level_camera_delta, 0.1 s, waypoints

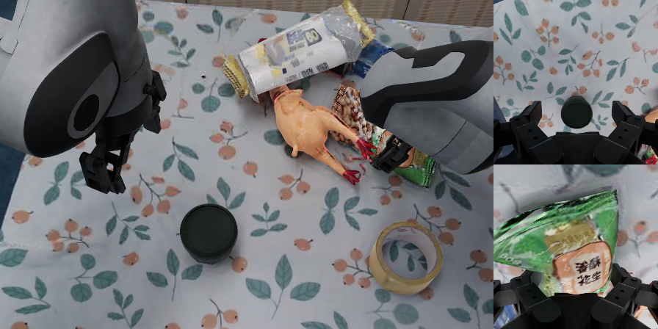R 232 871 498, -25 96 15, -52 0 -85, 82. L -138 666 363, 1 100 -1, 40 0 92, 85. Camera 886, 0 88 47, 100 0 0

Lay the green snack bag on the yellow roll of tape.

R520495490500500500492 L500500501500500500501
